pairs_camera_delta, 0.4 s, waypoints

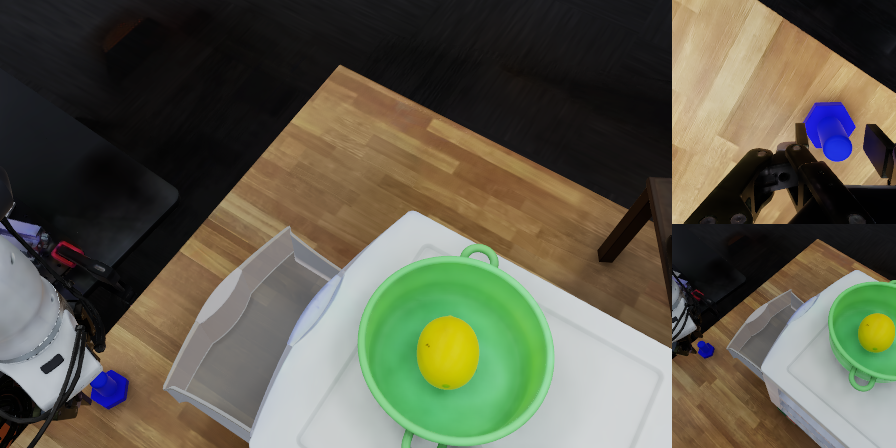R -309 192 814, -1 49 87, 2 -87 49, 48. Camera 873, 0 -48 -88

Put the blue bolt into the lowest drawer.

position x=+10 y=+10 z=+23 rotation rx=+0.8 ry=+0.9 rz=+0.0 grip=+1
